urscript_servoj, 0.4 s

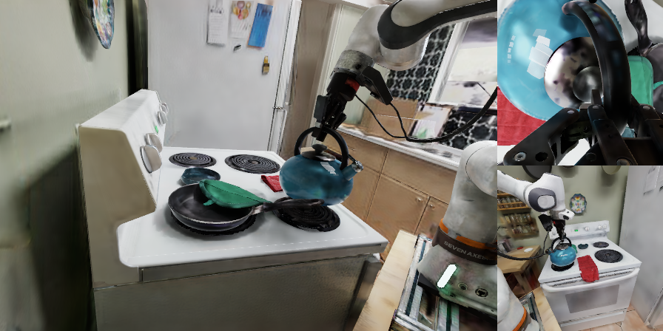R joints 10 -38 7 -147 26 121 14, 371 189 211, 11 35 -93, 15 92 37, 25. Camera 104 813 320, 59 -74 -32, -75 -65 13
servoj([0.1784, -0.6631, 0.1145, -2.5633, 0.4499, 2.1061, 0.2411])
rq_move(182)

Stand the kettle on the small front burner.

servoj([0.2133, -0.7020, 0.1156, -2.6914, 0.5049, 2.2508, 0.1839])
rq_move(255)
